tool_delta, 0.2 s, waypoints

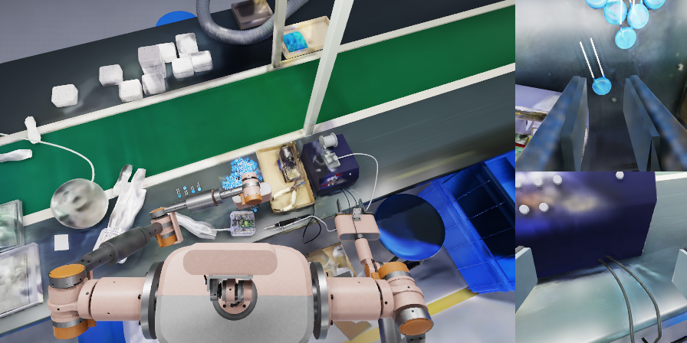R 369 1170 421, -2 35 94, 100 0 2, 78. L -1 1230 427, 6 100 1, 96 -6 29, 20. Camera 1269, 1 90 43, 100 -1 0

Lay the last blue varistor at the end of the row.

R500500500 L500499518501501501501
